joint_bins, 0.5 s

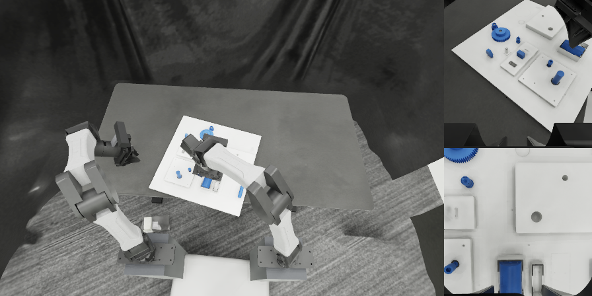R joints 48 117 94 -61 16 62, 275 34 60, 28 -11 -96, -27 -96 3, 62. L joints 29 107 84 -75 49 100, 332 322 106, 30 -70 -65, -92 -39 1, 26. Camera -92 -14 961, 49 0 -87, 2 -100 1

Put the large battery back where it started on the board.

127 129 120 139 128 128 213 128 128 128 128 128 128 87
